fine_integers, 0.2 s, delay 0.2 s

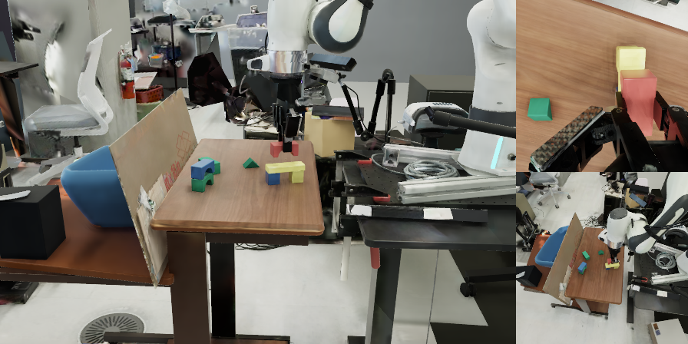R 496 96 92, -1 0 -100, -33 94 0, 30. Camera 463 1219 428, 8 -94 -34, -100 -9 0
49580,9606,9222,5281,-30866,-18,3000

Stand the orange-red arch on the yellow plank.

49313,9546,7764,5150,-30986,100,34
